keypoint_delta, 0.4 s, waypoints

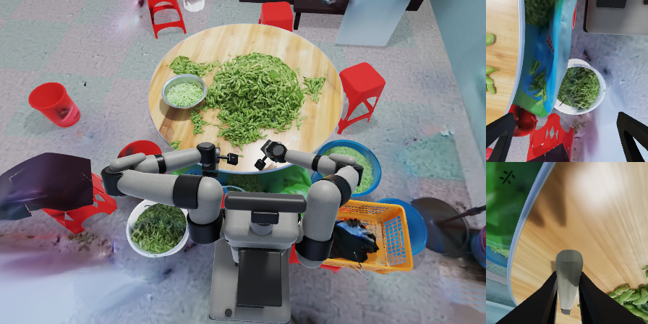R 160 1161 654, 25 93 27, -71 -2 70, 18. L -130 1034 514, -2 100 0, 0 0 -100, 89. Camera 1219, 0 88 47, 100 0 0

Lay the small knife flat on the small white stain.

R554506554489498519514498495 L499500500501501500501501500
